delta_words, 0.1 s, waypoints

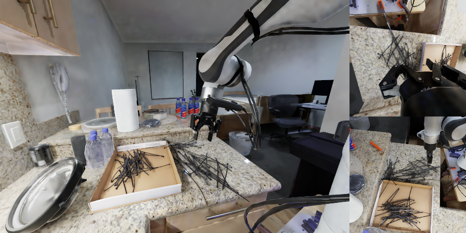R 116 229 489, -21 97 -14, -93 -24 -27, 66. Camera 416, -1 25 97, 100 3 0

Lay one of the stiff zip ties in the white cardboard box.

R right 33 down 59 near 50 tipaway 4 cw 21 tipright 7 close 47
